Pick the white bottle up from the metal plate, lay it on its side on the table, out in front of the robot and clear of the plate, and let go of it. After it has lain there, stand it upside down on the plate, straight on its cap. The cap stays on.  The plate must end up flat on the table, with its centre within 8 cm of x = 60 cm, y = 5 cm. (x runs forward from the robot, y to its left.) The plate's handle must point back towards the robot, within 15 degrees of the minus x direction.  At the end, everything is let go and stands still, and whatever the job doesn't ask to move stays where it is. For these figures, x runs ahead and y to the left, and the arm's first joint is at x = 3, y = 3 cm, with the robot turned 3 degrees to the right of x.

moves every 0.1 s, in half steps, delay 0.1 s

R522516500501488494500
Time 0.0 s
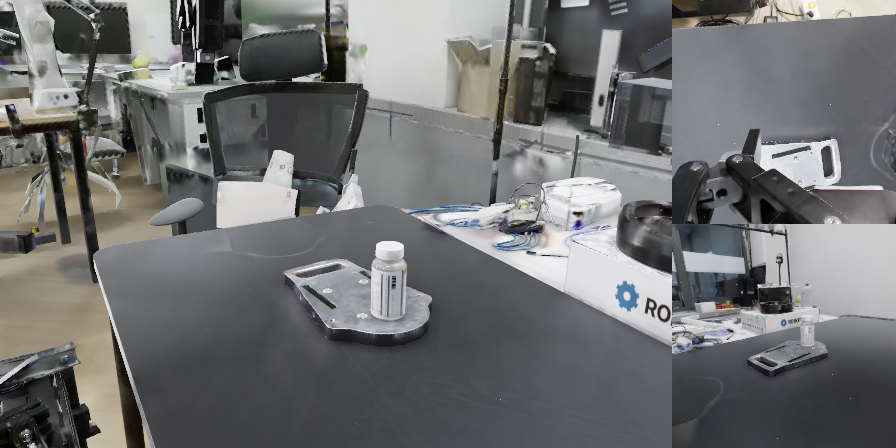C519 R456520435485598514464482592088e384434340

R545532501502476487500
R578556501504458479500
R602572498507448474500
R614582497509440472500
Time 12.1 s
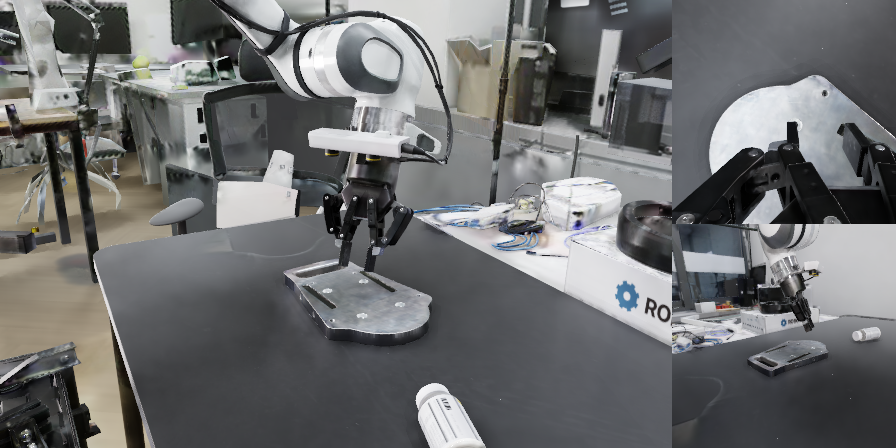C519 R505588451482592467413500548037e436468406

R441484653527550480500
R441488653524548479500
R446506644522548479500
R450524635520546478500
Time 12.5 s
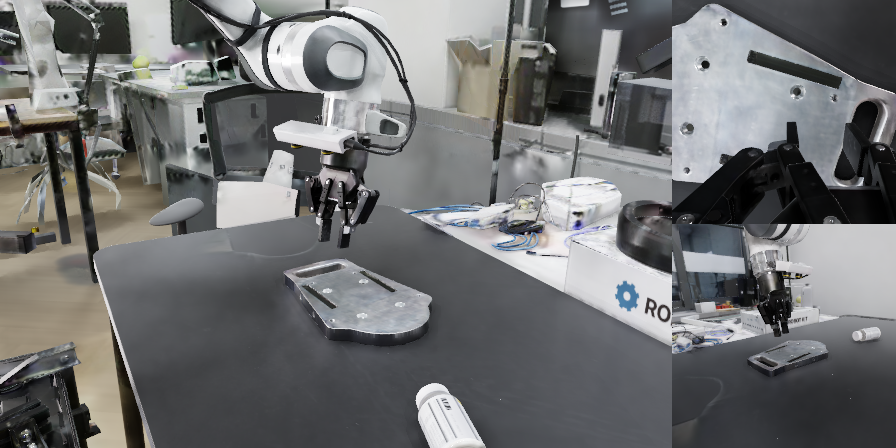C519 R496589479488598487428500570038e431469409

R467548597516540480500
R480566563513534483500
R496564529508528488500
R503552505505522493500
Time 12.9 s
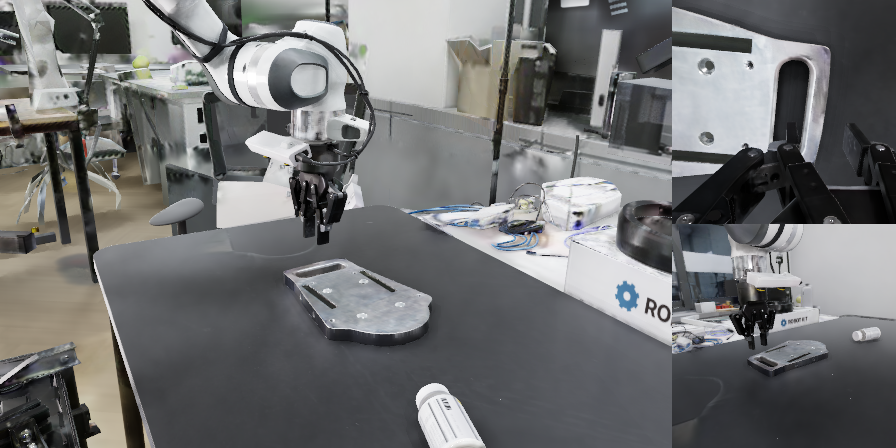C519 R490595496498600498442500582038e426472414

R505526495504514497500
R503504493502510500500
R499492494500506502500
R497488495
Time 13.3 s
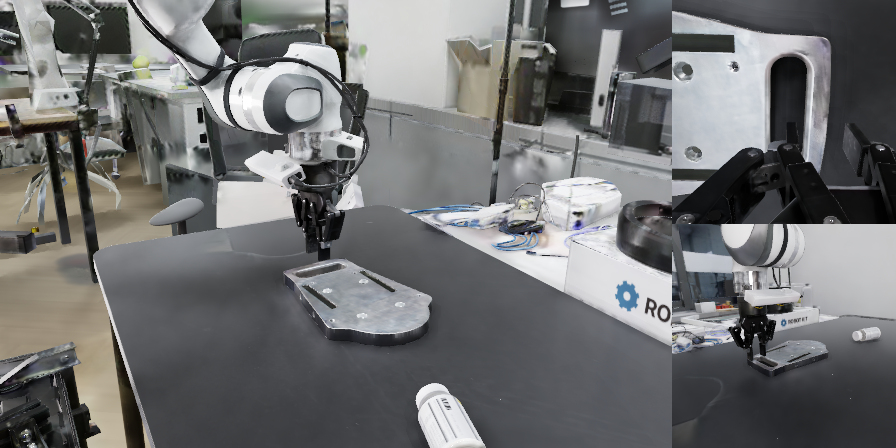C519 R491602497501600500447500585038e426476416

R496488493
R496488493
R498488492
R496488493
R494490493
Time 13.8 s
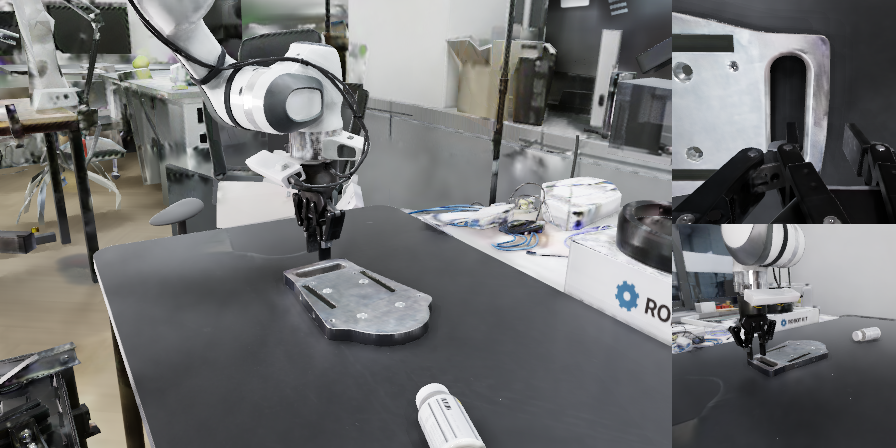C519 R491601497501600500448500585038e426475416

R493492493
R492496491
R494498493
R497500495
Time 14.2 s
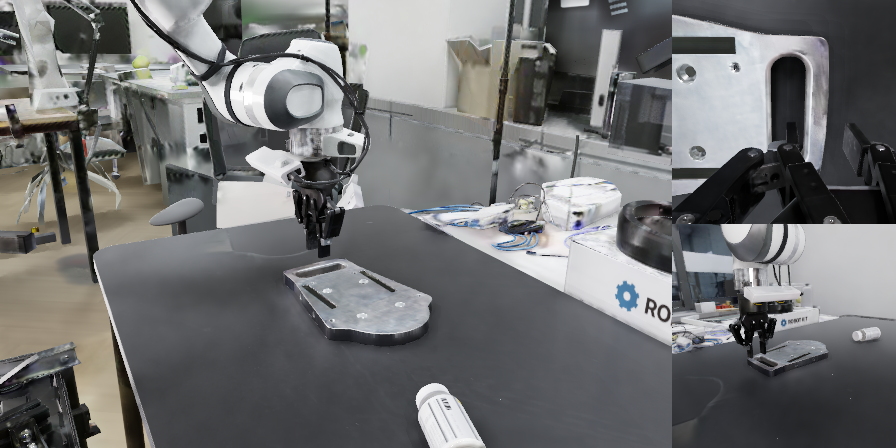C519 R491600496500600500449500586038e426475415

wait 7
R502506502
R503512504
R503514504
R503520504
R503526505
R504526507
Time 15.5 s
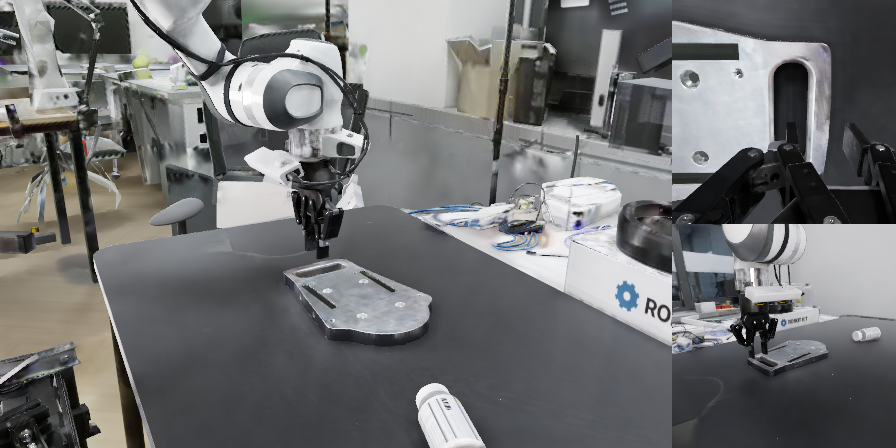C519 R490601495499600500449500586038e426474415

R504530509
R504534511
R505532513
R505534515
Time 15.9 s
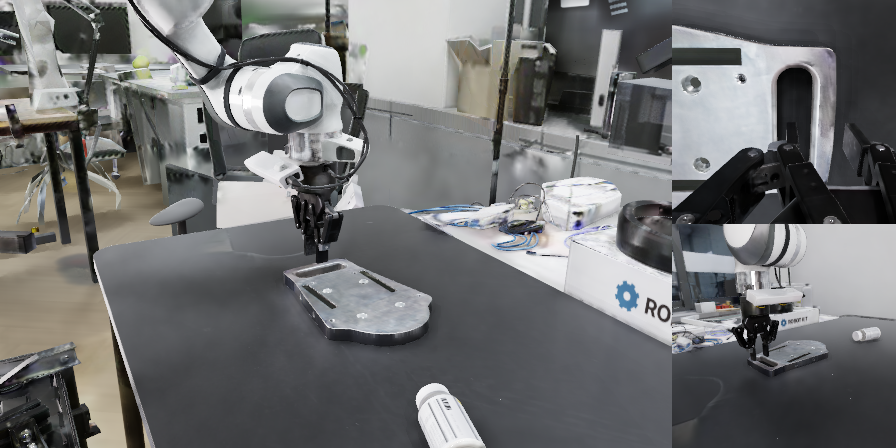C519 R490602494499600498449501586038e426475415

R508534517
R508532519
R508532519
R508532517505498497500
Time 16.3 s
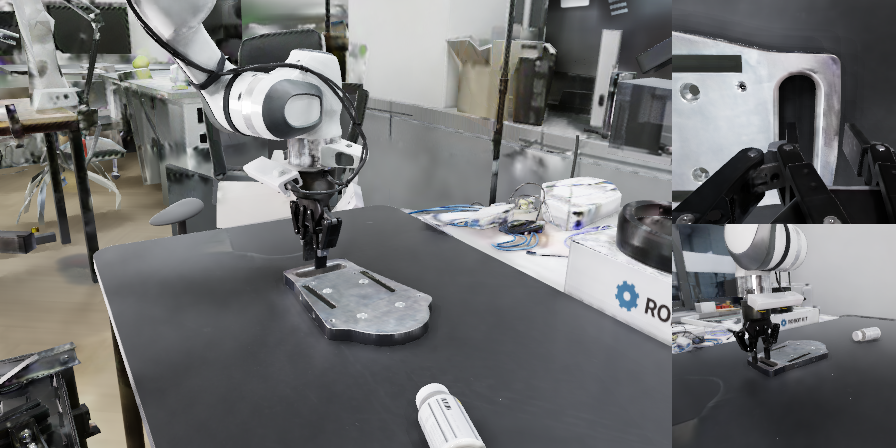C519 R489605494499600498449501586038e426476416

R507530515505498497500
R506530511
R506526511
R506522511
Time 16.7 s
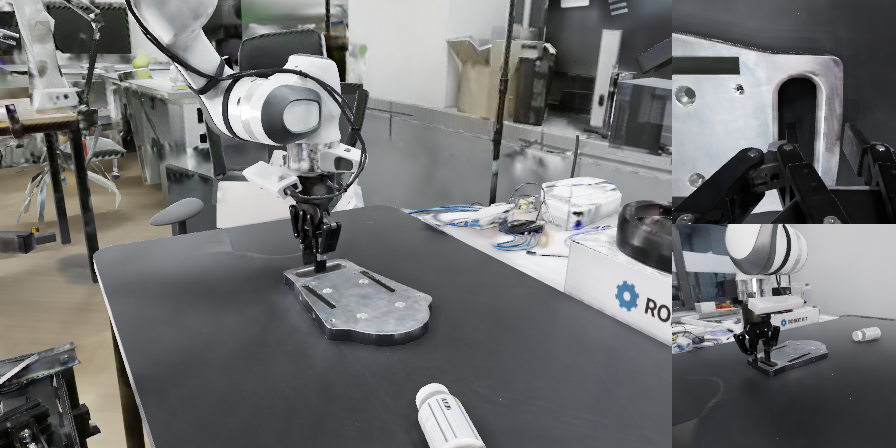C519 R489606494499600498449501586038e426477416

R507520513
R507518515
R507518515
R507518515
R506516511
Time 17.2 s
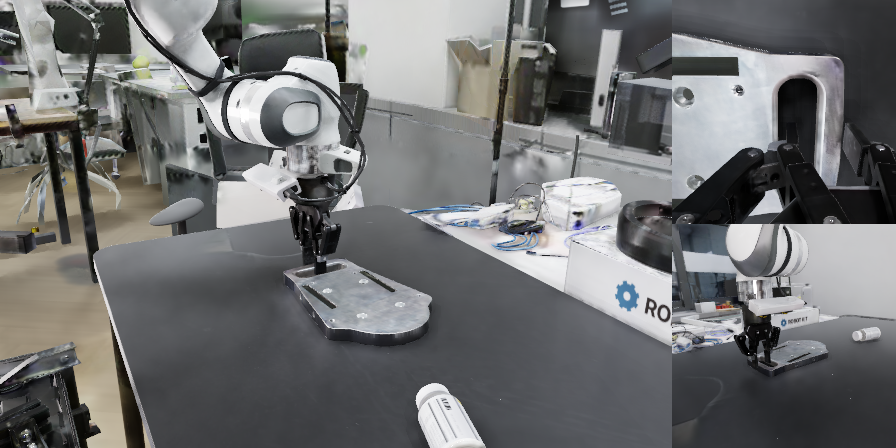C519 R489607494499600498449501586038e426477417

R506512509
R506506507
R506500507
R503496505
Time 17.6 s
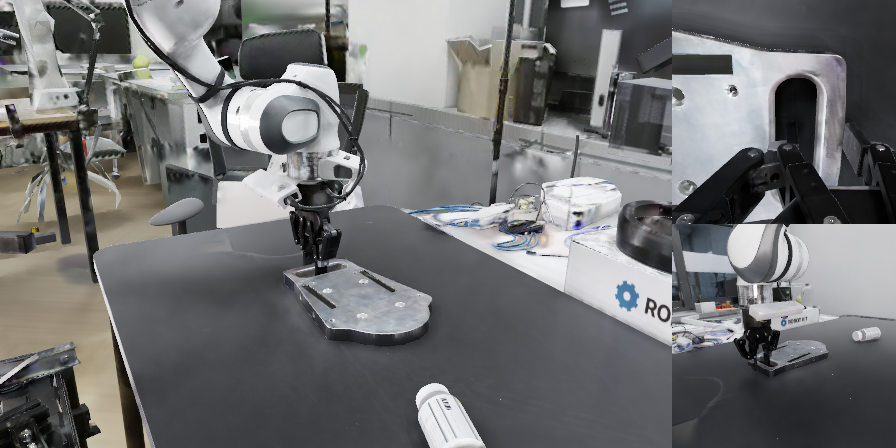C519 R489609494500600500448500586038e426478417

R501496504
hold
hold
hold
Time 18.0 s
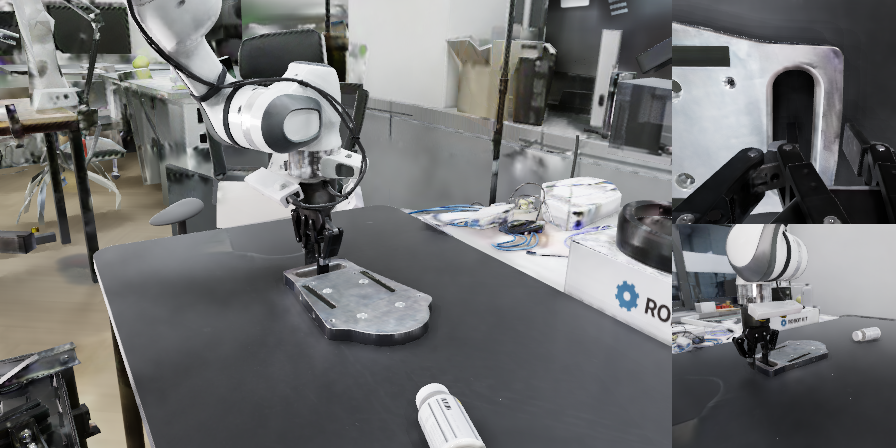C519 R490609495500600500448500585038e427479417

hold
hold
R500500498498502500462
R500500498498502500462
R500500498498502500465
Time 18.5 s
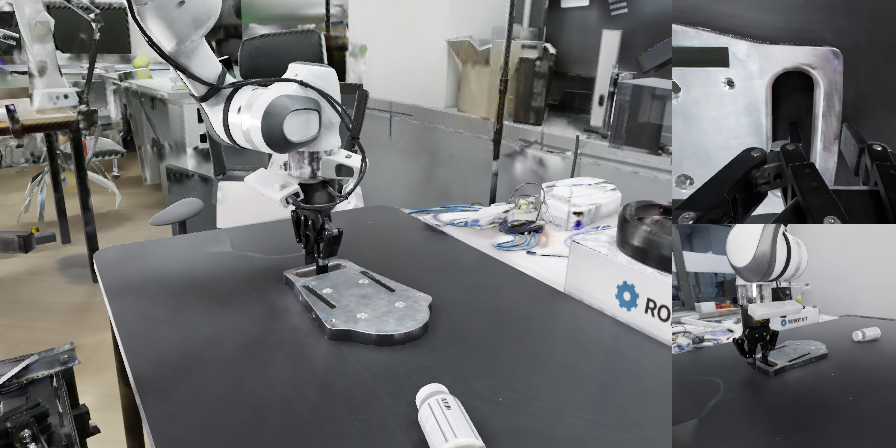C519 R490609495500600500448500585035e427479417

R500500498498502500475
R503500493498502500481
R503500493498502500481
R503500493498502500481
R503500493
R503500493
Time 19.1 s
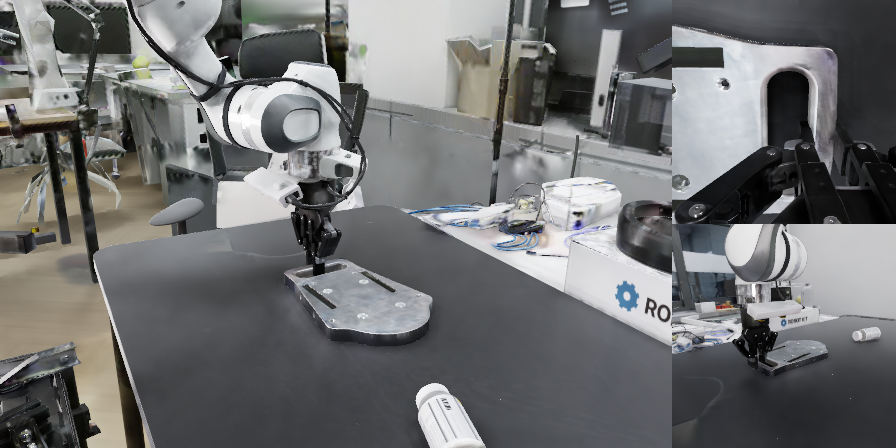C519 R489609496500600500448499585019e427479417

R503500493
R503500495
R501482496502500502490
R502464498507500503490
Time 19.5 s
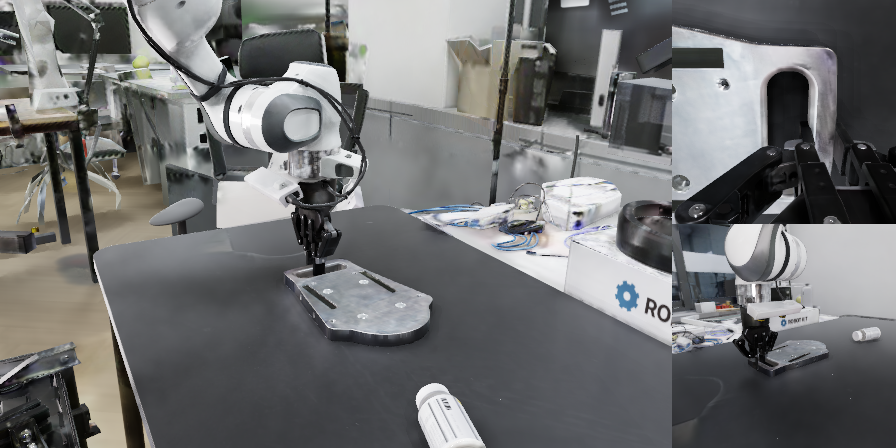C519 R489609496499600500448500586019e427479417

R501450485509490506490
R499436476514480507490
R495436456512464508490
R491438445511450506490
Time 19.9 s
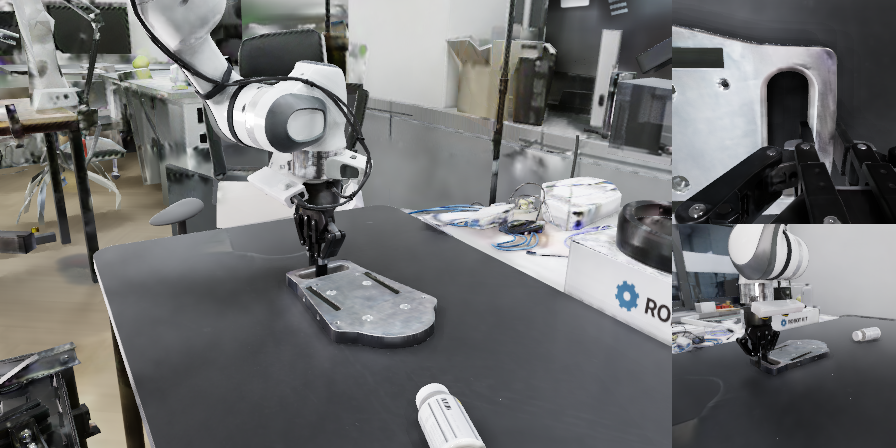C519 R491608493497600501446498584019e428477416

R489444435511442502490
R488448431510438500490
R492450428510436498490
R493452424511434496490
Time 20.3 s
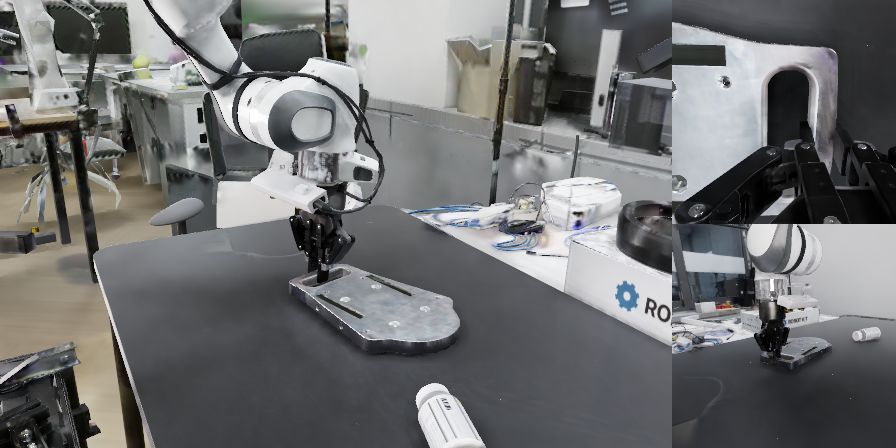C519 R491607482492600500428494569019e431471411

R496452419511432494490
R495452417511432494490
R496454411511432494490
R496454409511432494490
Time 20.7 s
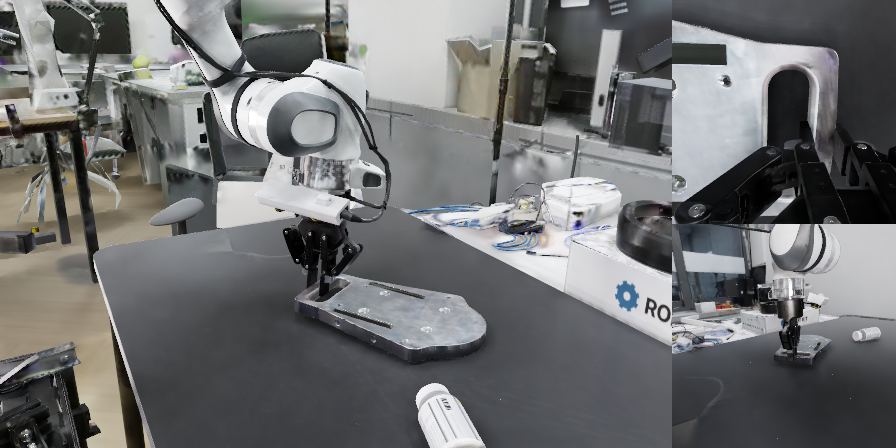C519 R491606469491600499412492546019e434465404

R497454405511432494490
R498454402511432494490
R500454398511432494490
R499454396511432494490
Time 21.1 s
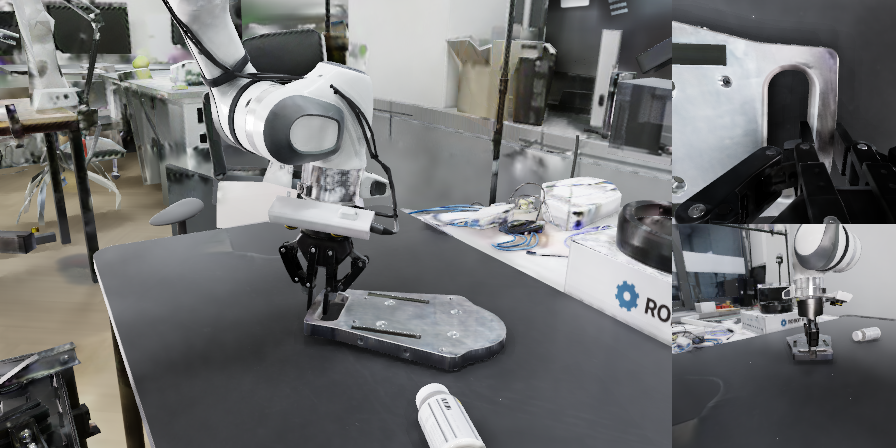C519 R492606452489599497402490519019e436459397

R499454394511432494490
R497454394511432494490
R495458397511430492490
R494464399511430492490
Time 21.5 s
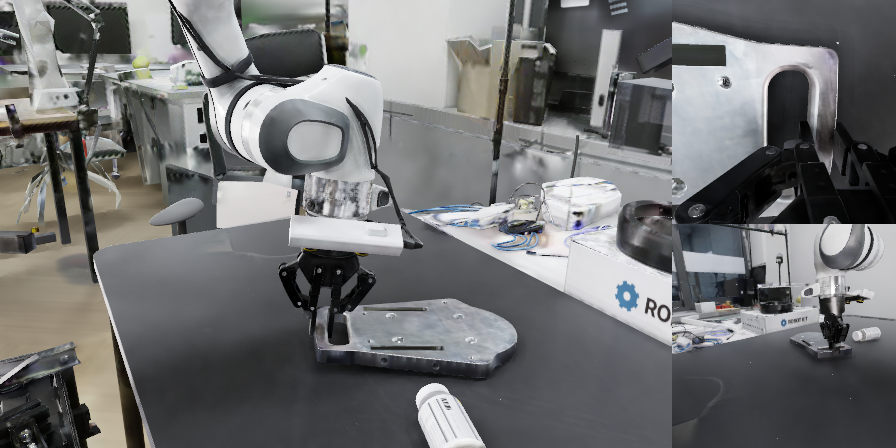C519 R493606433489599495401489490019e439454389

R492470410512434489490
R488476419512436489490
R482480440512444489490
R480480461510452490490
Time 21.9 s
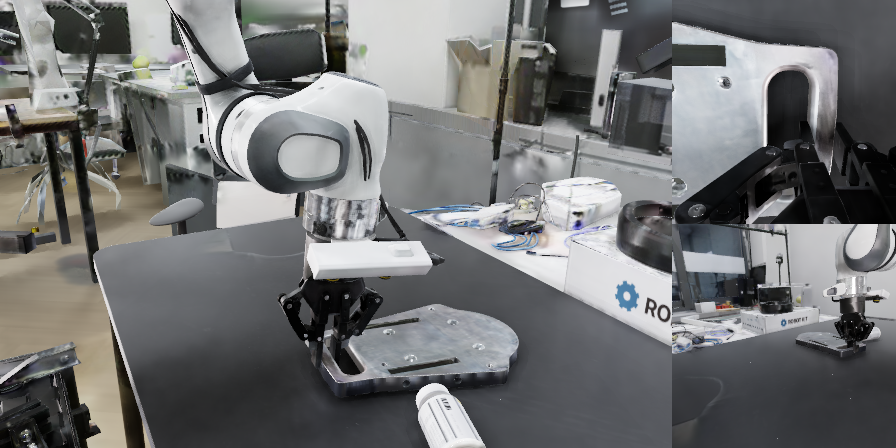C519 R494607416492600495407490464019e440450382

R479480488510464490490
R481480508510474490490
R483482516508478490490
R485488517508482490490
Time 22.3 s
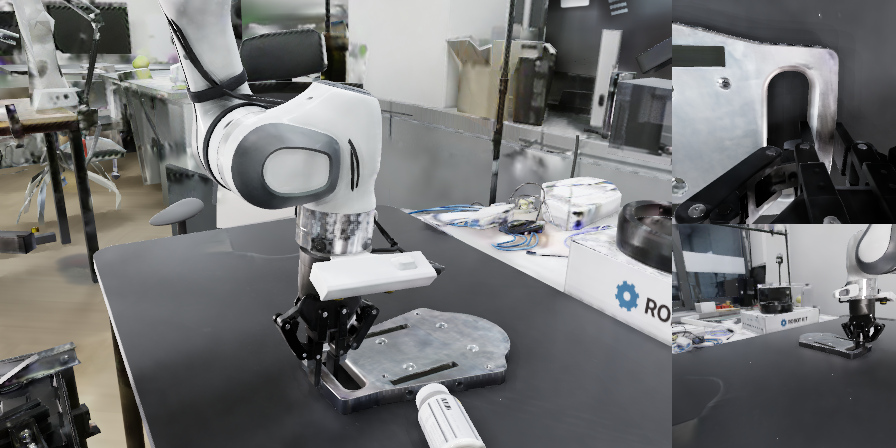C519 R494608411494600496411493454019e441449379

R485490517508482490490
R485494517508484490490
R485494517506484491490
R485494517507484493490
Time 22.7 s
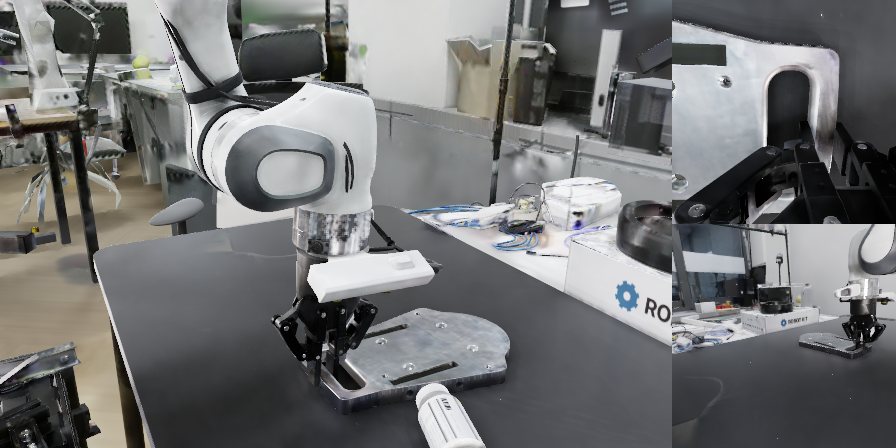C519 R494608411496600497412495453019e441449379

R485494517505484493490
R485494517505484493490
R485494517505484493490
R485494517505484493490
R485494517505484493490
R485494517505484493490
R492496510504492497519
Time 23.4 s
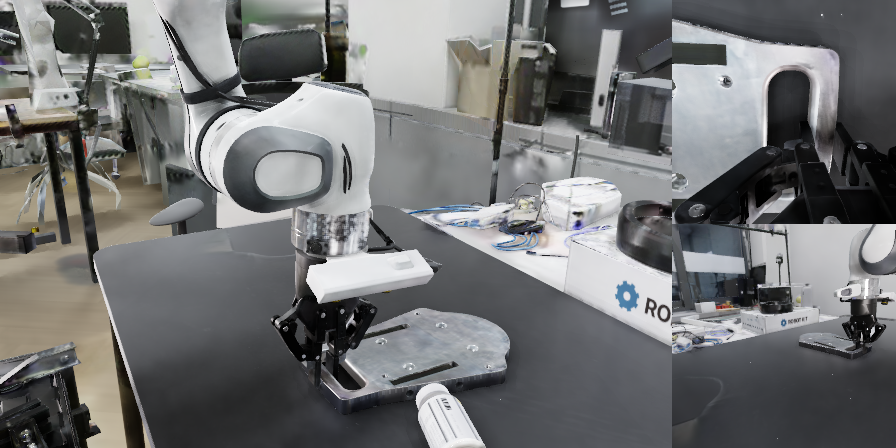C519 R494608411496600497412496453019e441449379

R500498500500500500519
R500496500500500500519
R500494500500500500518
R504478507503490495509
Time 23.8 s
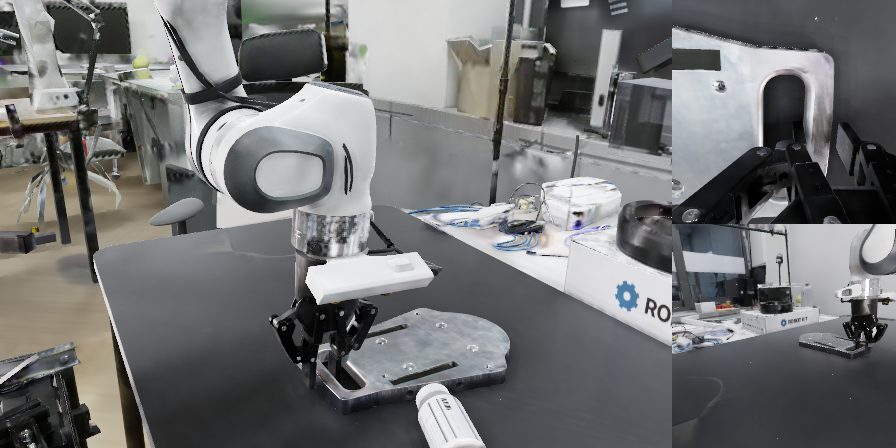C519 R494609410495600497411494454033e441449378

R503460514506482491500
R509426506513486493500
R515396495518492496500
R535382460527504503500
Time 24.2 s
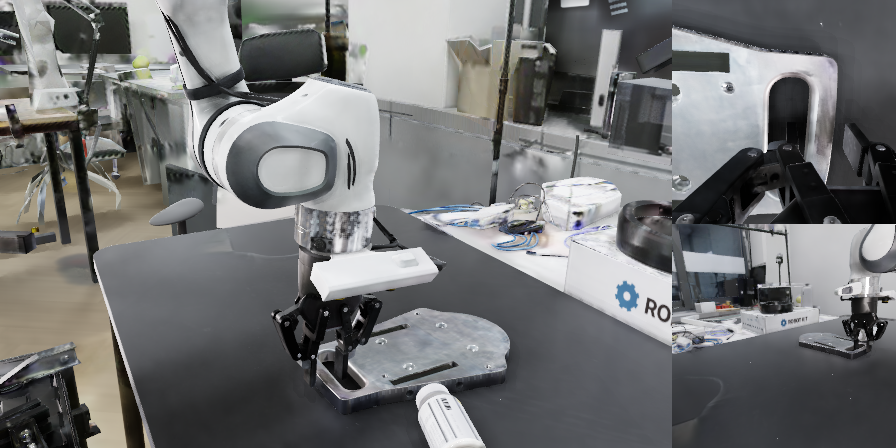C519 R495607410496600497412495452038e440448378

R553380432537514509500
R571404406543520510540
R581430396545524511540
R589456396547524509540
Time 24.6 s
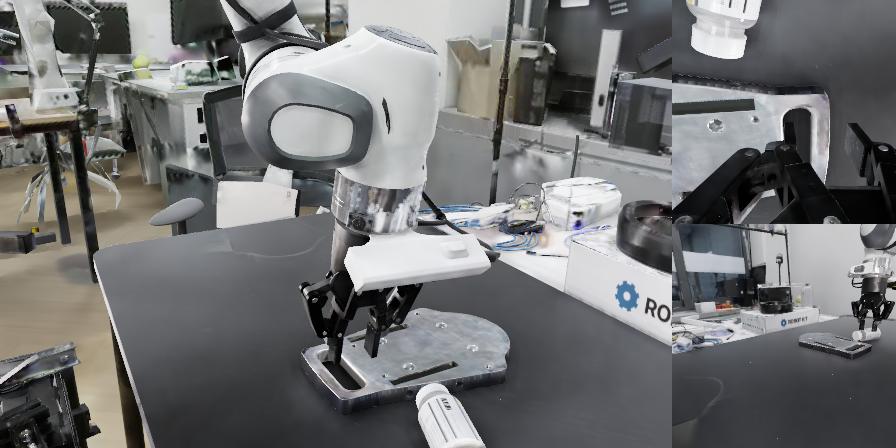C519 R504592398489598516407496463045e437442364

R596474401546524507537
R600490408546524503529
R603504414543524501520
R591522437535518501511
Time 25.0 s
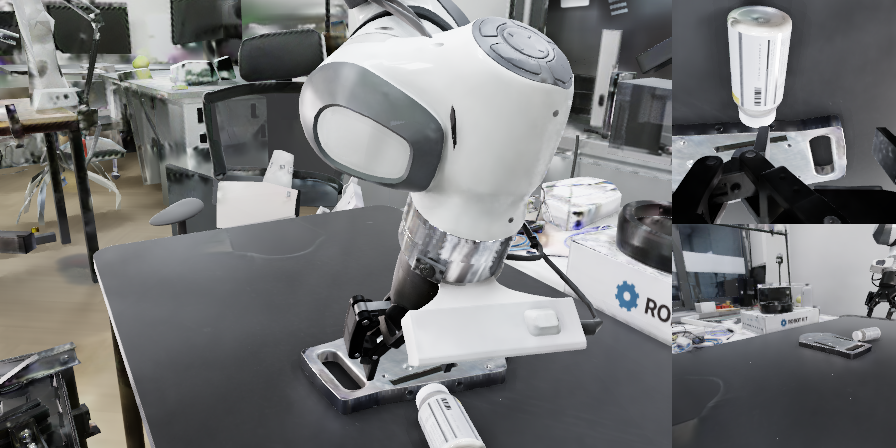C519 R517587380488591541402497479080e442443353

R577534458528514498500
R553540491520508498500
R533540514514504497500
R521526522507500496500
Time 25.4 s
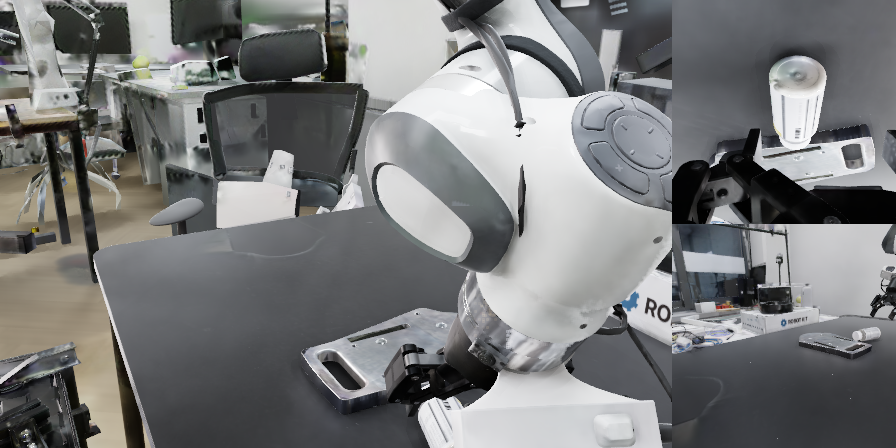C519 R526590371492583555401497489087e451449347

R515514522503496493500
R511502516503496493500
R510496510500496492500
R508496509500496492500
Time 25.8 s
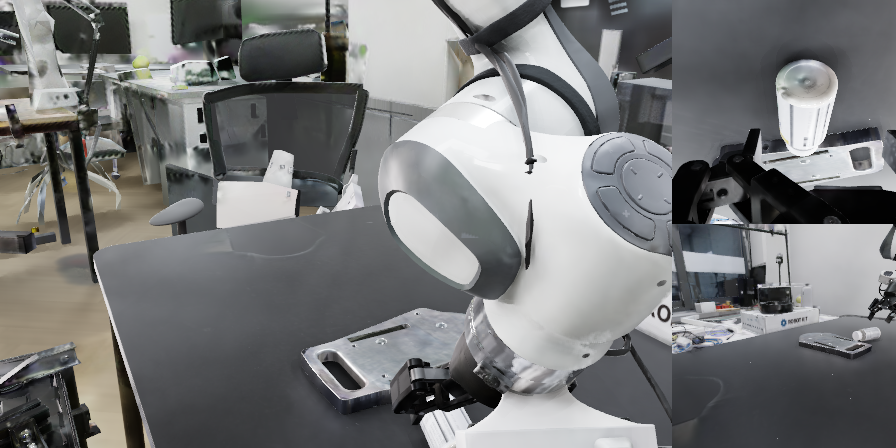C519 R527593373491582557401496490087e454451347

R507498507500496492500
R505498505499496494500
R504500501
R504500497
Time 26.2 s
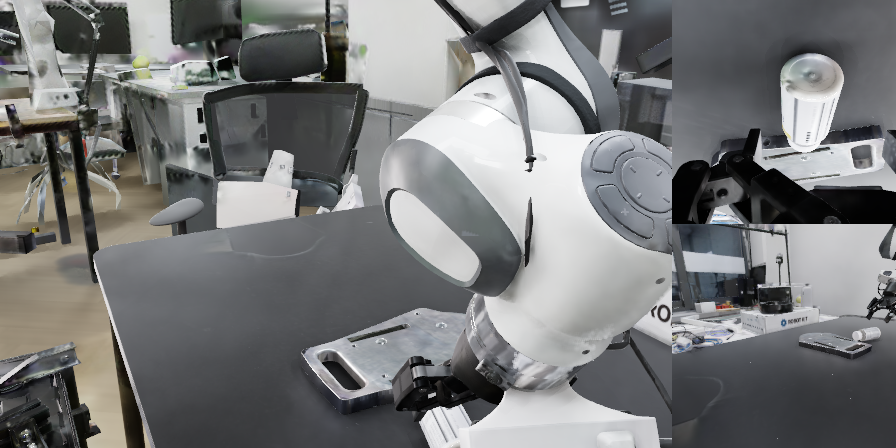C519 R528593374492581558401499488087e454451347

R501500496
hold
hold
hold
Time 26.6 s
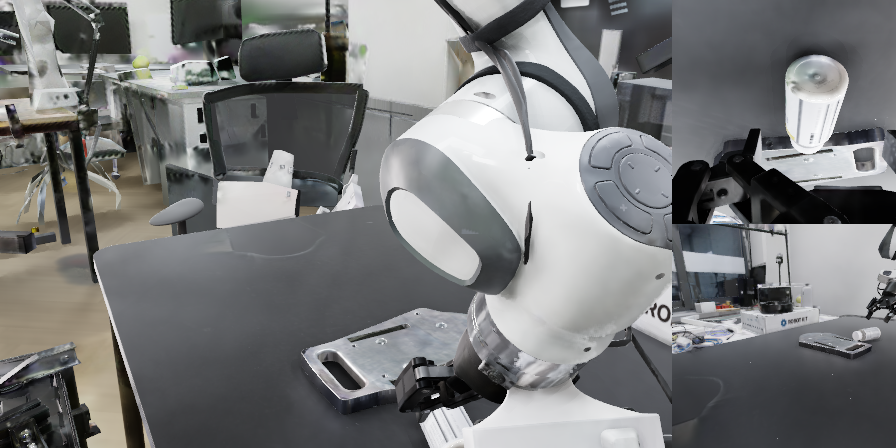C519 R529593374493582557401500488087e454451347

hold
hold
R496500501
R496500501
R496500499
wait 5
R500512508
R500526518
R500548531500498500500
R503568542
R506576542
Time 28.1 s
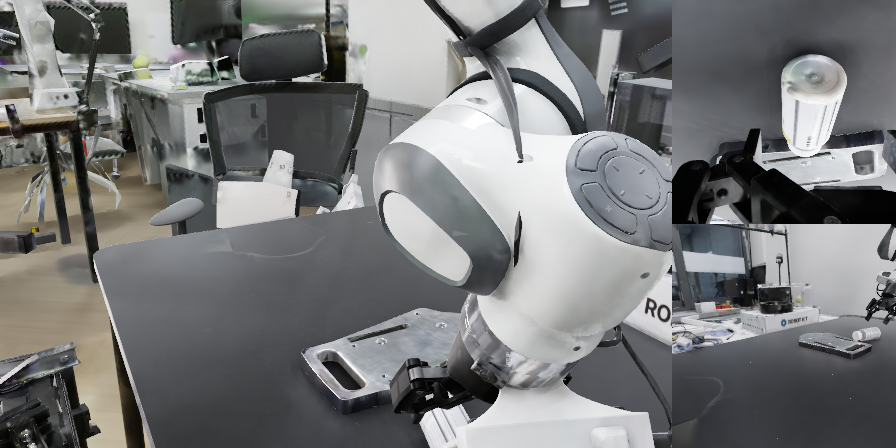C519 R527595376492582556401500487087e455452348

R508576539502498500500
R512564530
R519552525
R522538518
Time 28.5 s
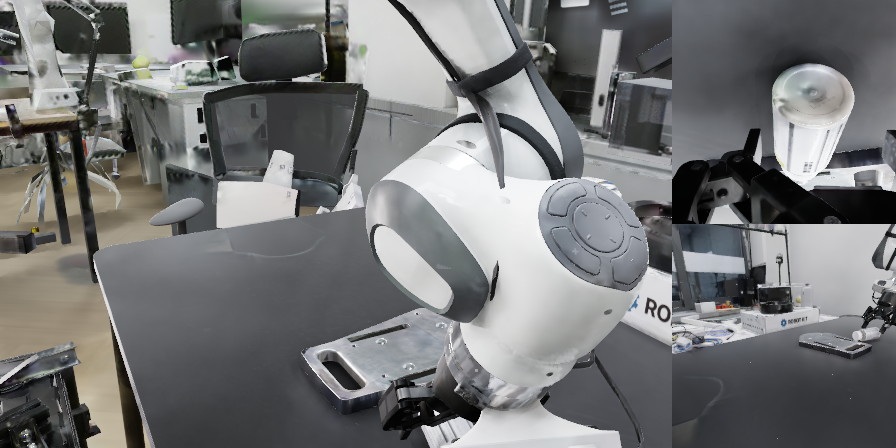C519 R525603380491583555401499485087e459456349

R522532516
R521524514
R519520512
R519518512504502499460
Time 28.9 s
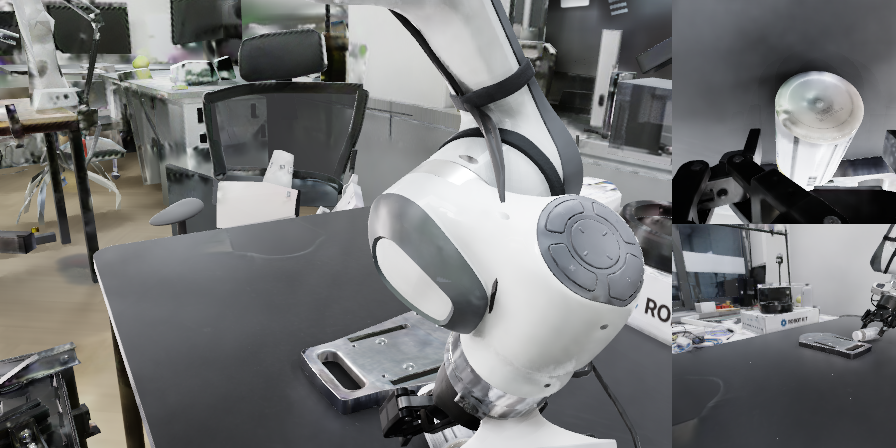C519 R526605381491583555401499485087e461457349

R518518511504502499460
R518518511504502499460
R517518511504502499460
R514518509502502500460
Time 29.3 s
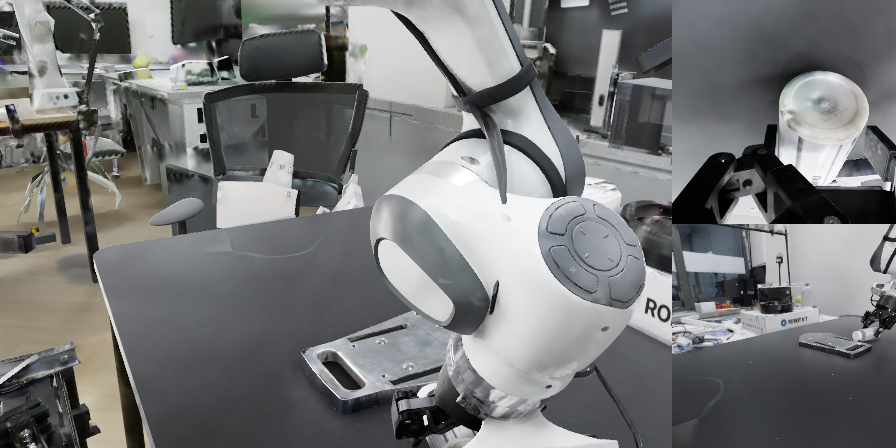C519 R526606382492582556401500485061e461458349

R509514506502500500460
R505512503500500500460
R500512500500500502460
R498512498500500502460
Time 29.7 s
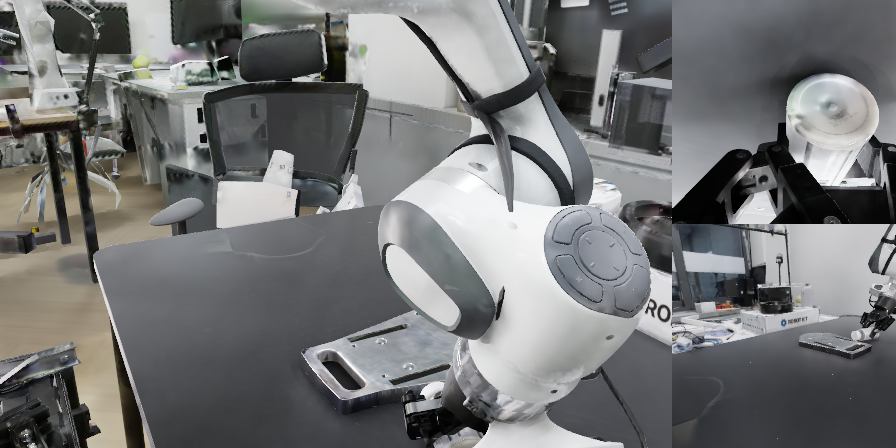C519 R528606383492582557401501486050e462459350

R496512499
R496512499
R496512499
R496510499
R496490499
R496470499
R496454501477492499490
R494438501456486495490
R493424507437480490490
R489412518430480486490
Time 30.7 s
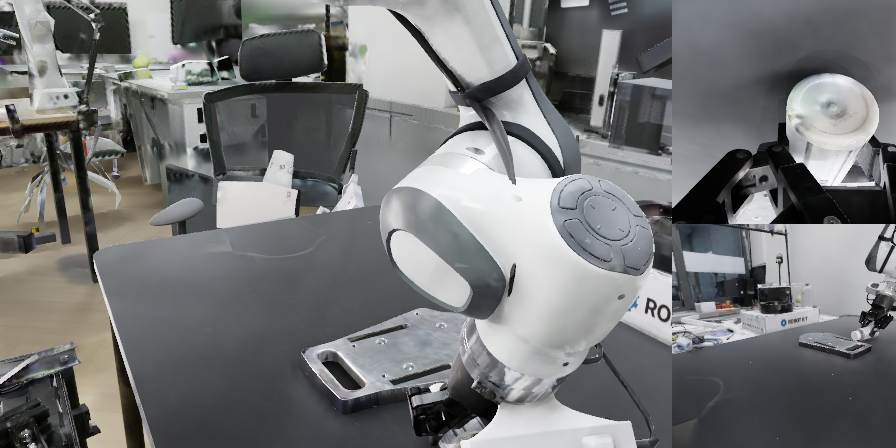C519 R529606382491586551401500483049e461458352

R483410526427480480490
R478414523428482478490
R478422523430482476490
R480428524431484473490
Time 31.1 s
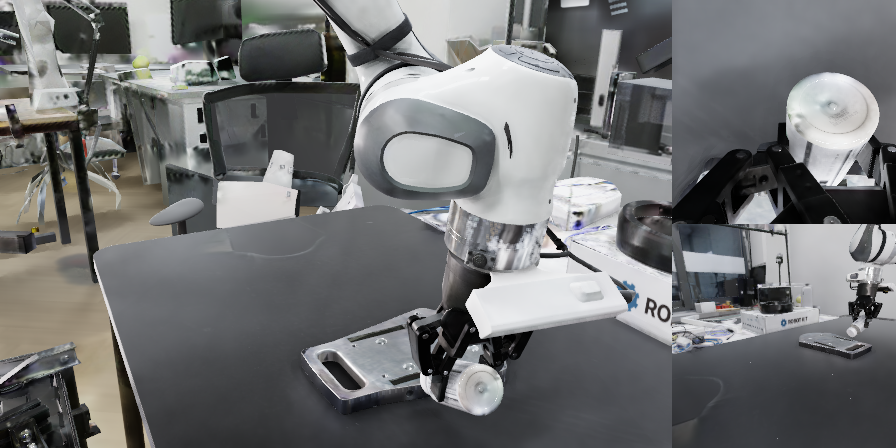C519 R531596389496599510405499467049e450451367

R485434528435484470490
R489438535436484468490
R488444539436486466490
R492444542436486464490
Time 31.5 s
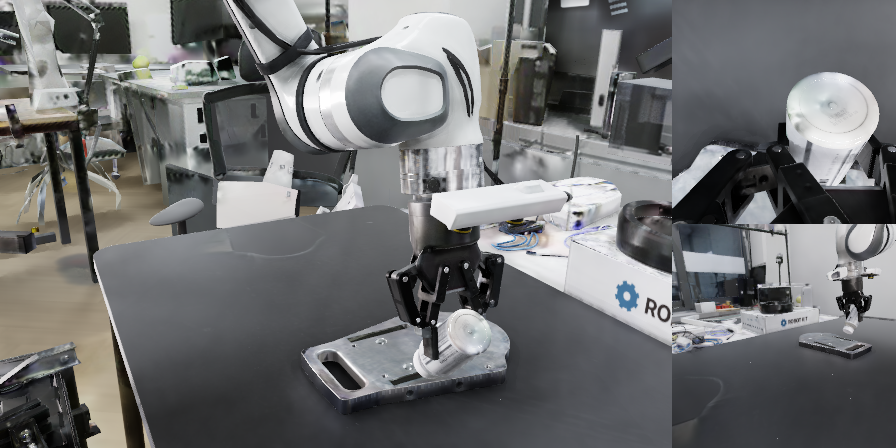C519 R530589397511596476410499456049e440449379

R504446552437486460490
R514452558436486456490
R521462573437486454490
R526468589437486450490
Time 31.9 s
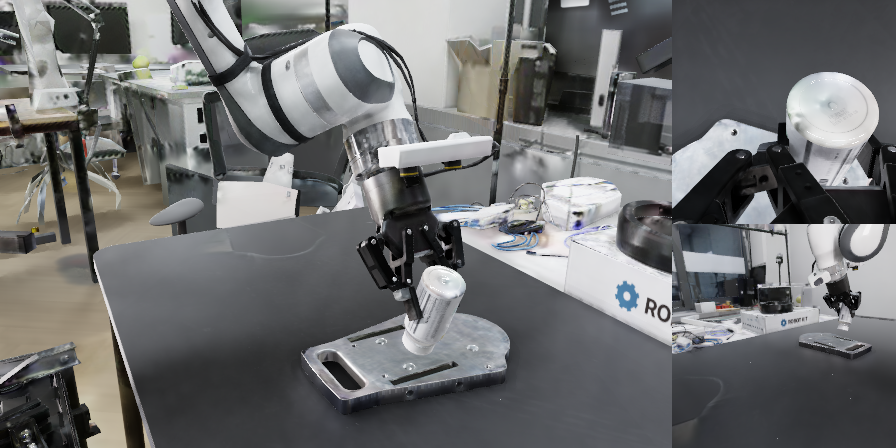C519 R527583408531581451416499446049e432452391

R530492586450492457490
R532512579464496462490
R537528550478500474490
R537534523488502480490
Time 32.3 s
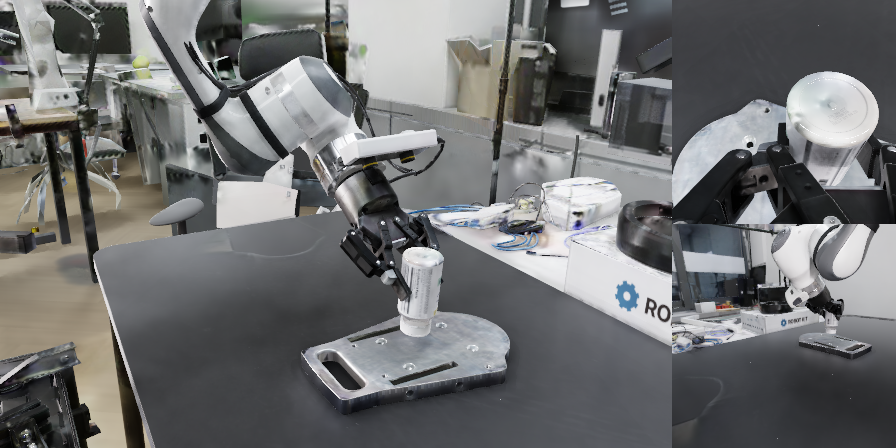C519 R526585423547562437420500440049e427463406

R533528501493504487490
R527520492496506489490
R520510490498506492490
R514510491501506494490
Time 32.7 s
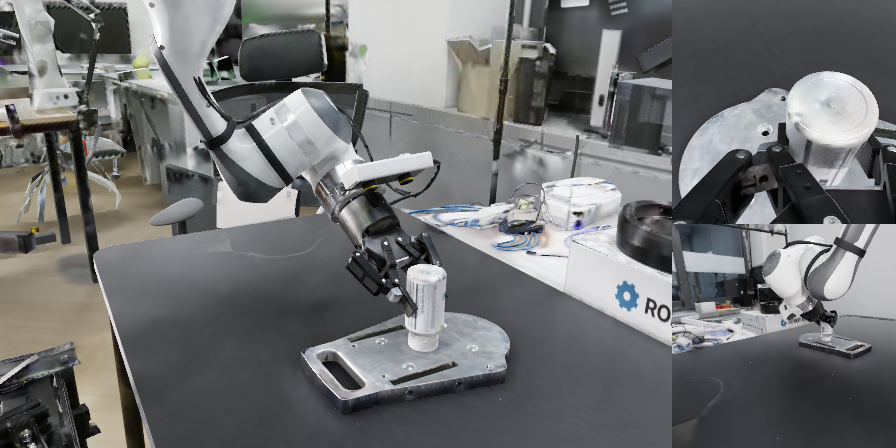C519 R529591426550557435421500439049e428472412

R512514489503506493490
R510516488503506493490
R508516488503506495490
R508516488503504495490
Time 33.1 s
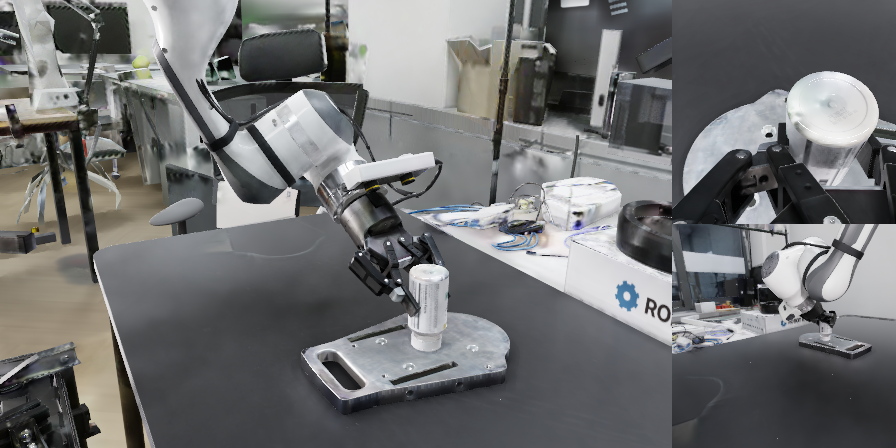C519 R530591426550556434421500439049e428473413

R508516488503504495490
R508516488503504495490
R508516488503504495490
R508516488503504495490
R508516488503504495490
R508516488503504495490
R503508493502502498538
R500498500500500500538
R500498500500500500538
R504492497500500498531
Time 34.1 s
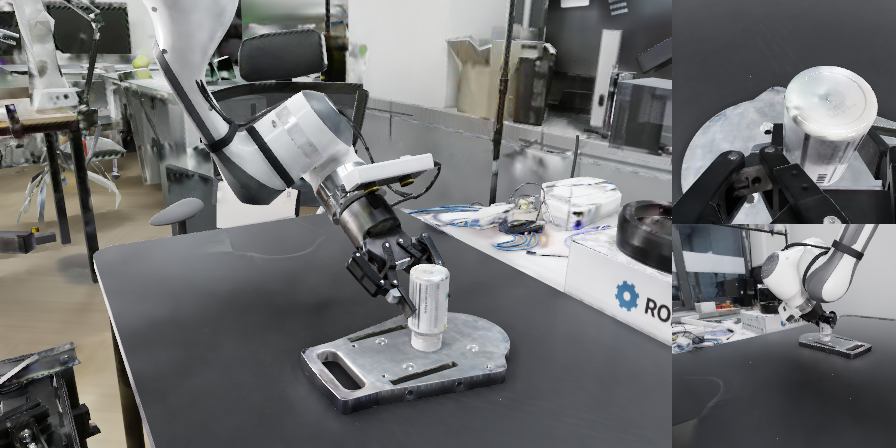C519 R529592427550557435421500439061e429473413

R502478502500502498522
R499468506500502498513
R484448524500502498505
R470428535
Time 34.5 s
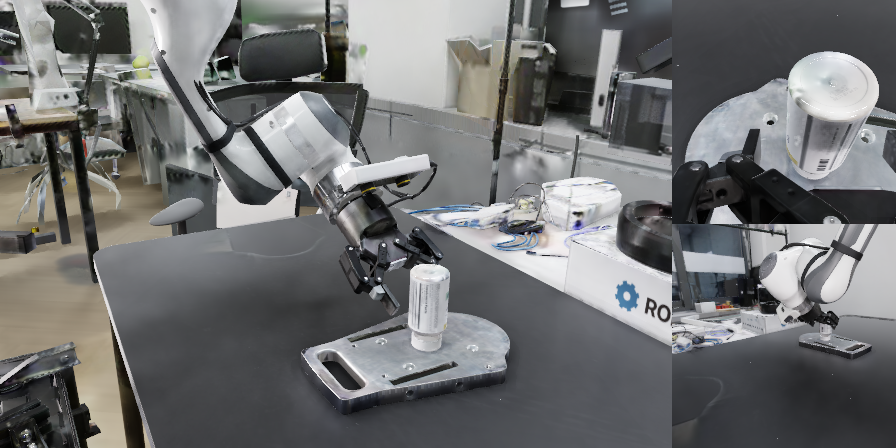C519 R528593428551557435421500438088e428473413

R461398541
R455374540
R462374526
R469382510502506500500
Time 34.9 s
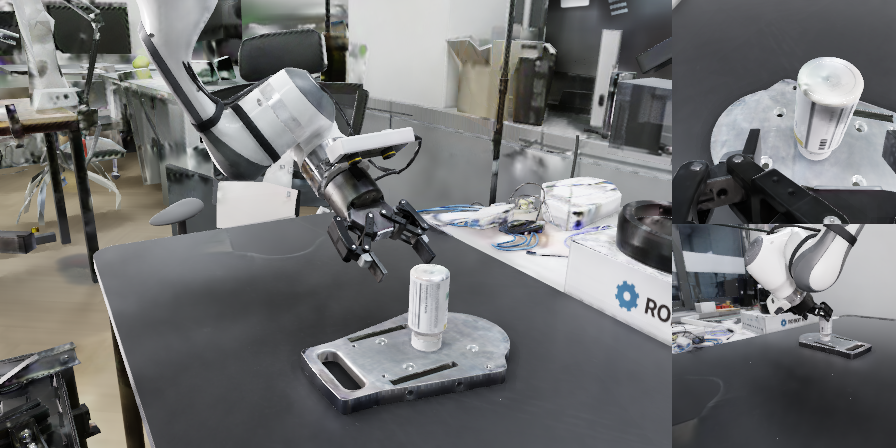C519 R524582437552555435422500437087e425470412

R480416492502506502500
R488446482500506502500
R491468475500506502500
R490480473500506500500
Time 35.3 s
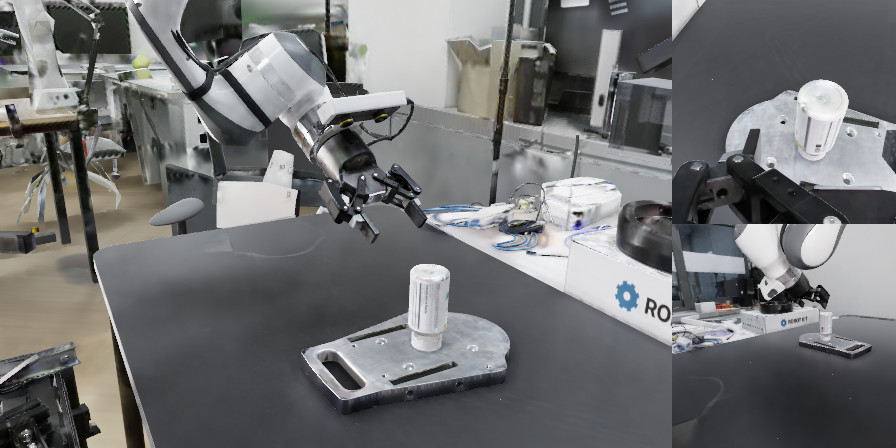C519 R522572441553556436422501437087e423465410

R491480475500506500500
R493480475500506500500
R494480479
R495484485
